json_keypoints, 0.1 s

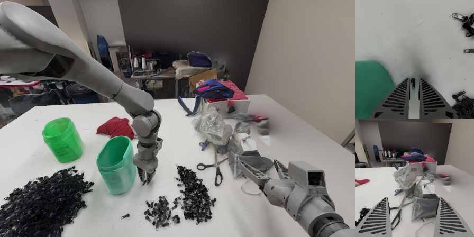R 229 -255 213, 93 1 -36, 1 -100 -1, 119. L 294 179 18, -1 15 -99, -44 -89 -13, 23. Base. Camera -106 27 628, 83 0 -55, 0 -100 -1
{"right": {"points": [116.6, -256.6, 256.1, 228.1, -185.9, 213.8, 229.0, -324.8, 212.0]}, "left": {"points": [294.8, 160.5, 136.6, 284.1, 159.6, 15.1, 303.3, 198.0, 20.9]}, "base": [0.0, 0.0, 0.000]}

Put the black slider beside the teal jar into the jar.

{"left": {"points": [296.2, 161.4, 136.5, 285.8, 160.3, 15.0, 305.3, 199.3, 20.9]}}
